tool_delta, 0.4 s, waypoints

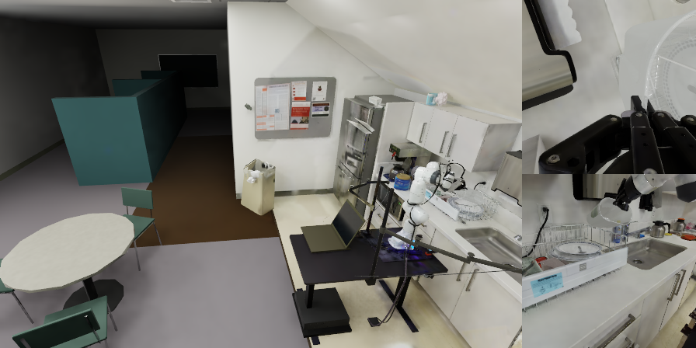R 1895 1203 2219, 90 41 -12, -37 88 29, 4. Camera 1689, 0 43 90, 100 0 0

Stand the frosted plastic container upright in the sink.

R613470480474523532496
